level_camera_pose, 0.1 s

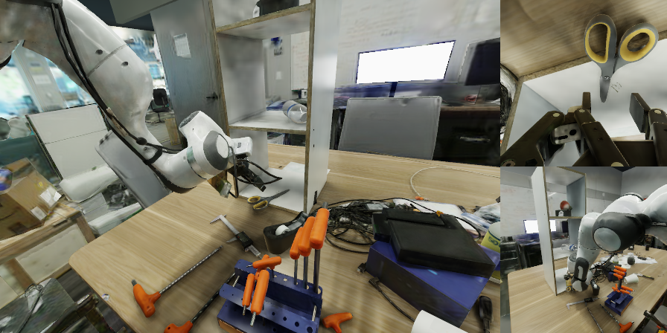R 0 370 630, 48 82 32, -54 -1 84, 40. Camera 479, -4 42 91, 100 8 0
R500593407548582532446499584040

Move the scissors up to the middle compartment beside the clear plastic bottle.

R509603416547582532445500583040
